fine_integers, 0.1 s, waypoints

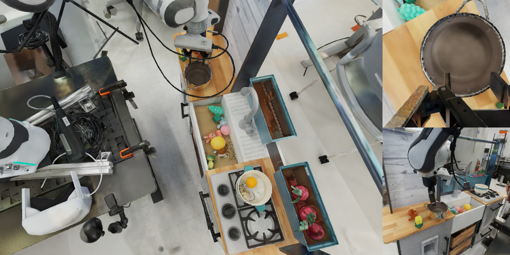R 673 177 103, -1 -21 -98, -84 54 -11, 54. Camera 450 -341 883, 11 30 -95, 93 -35 0
67339,17658,10274,14398,-26576,2719,5391

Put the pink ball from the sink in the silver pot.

65970,14639,10935,13064,-27577,2094,5304
